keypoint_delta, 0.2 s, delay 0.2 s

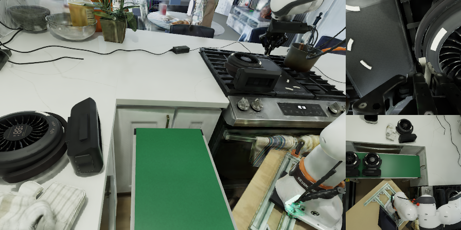R 534 289 943, 17 97 16, -98 15 13, 11. Camera 486, 10 63 77, 99 -15 0

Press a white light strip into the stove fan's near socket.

R349498432515481545545488517
